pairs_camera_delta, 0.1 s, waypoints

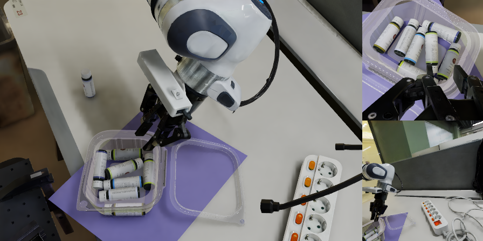R -69 35 969, -56 65 50, -46 -76 47, 30. Camera 864, 0 -63 -78

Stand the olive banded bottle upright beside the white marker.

position x=-1 y=+5 z=-15 rotation rx=+2.9 ry=+0.3 rz=-2.5 grip=+1
